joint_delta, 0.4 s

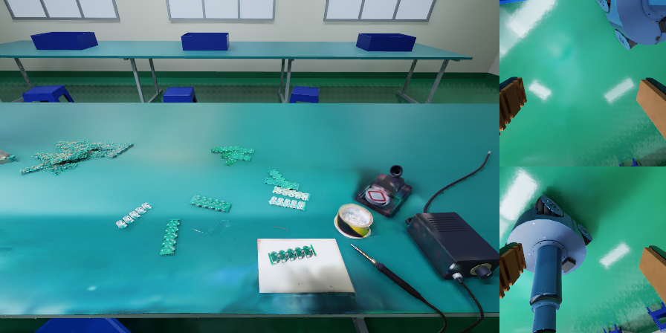R joints 63 4 -115 -59 -127 -93, 297 -490 173, -31 7 -95, -70 -69 18, 68. L joints -68 4 -116 -123 130 -4, 302 491 170, -29 -4 -96, -60 -77 21, 68. Base. Head 0 35. Camera 295 2 515, 82 0 -57, 0 -100 0

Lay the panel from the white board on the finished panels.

B520499500
